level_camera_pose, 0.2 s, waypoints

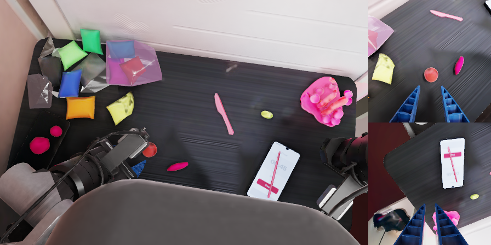R 295 809 85, -3 100 2, -82 -4 58, 16. L -105 881 111, 44 81 39, 66 0 -75, 37. Camera 941, 0 98 21, 100 0 0
R574702271497600502418496558016 L474720278544581539566500425037

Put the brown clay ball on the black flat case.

R574702271497600502418496558018 L474720277544581538566500424037
